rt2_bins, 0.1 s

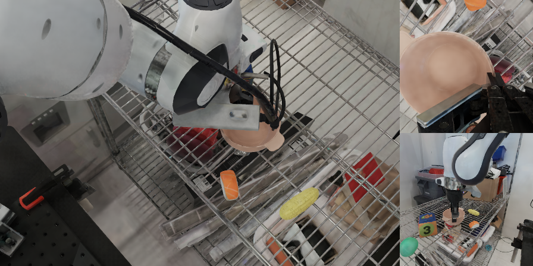R 643 33 73, 6 -6 -100, -68 73 -9, 3. Camera 342 -249 852, 29 33 -90, 75 -66 0

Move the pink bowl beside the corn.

0 126 117 134 128 128 133 255
